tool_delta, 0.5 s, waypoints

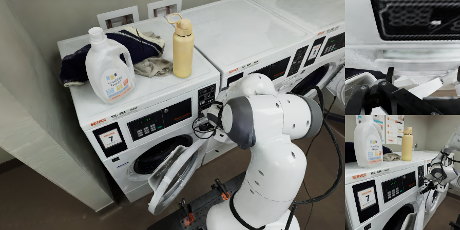R 198 929 642, -29 77 56, 89 0 46, 88. Camera 641, 0 80 60, 100 0 0

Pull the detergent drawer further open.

R471500417502501499501
